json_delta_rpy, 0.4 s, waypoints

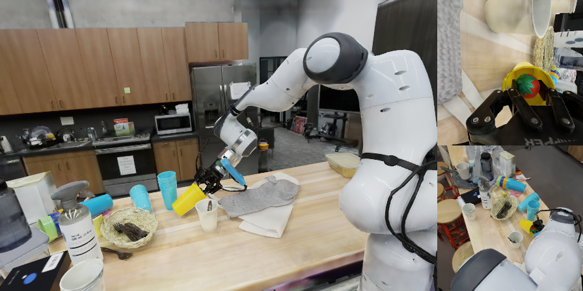R 355 -489 80, 80 13 -58, 58 9 81, 46. Camera 444 220 470, -26 -93 -27, -95 29 -8

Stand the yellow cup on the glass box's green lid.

{"arm": {"position": {"x": -0.4, "y": -0.2, "z": -0.2}, "grip": 0.79}}
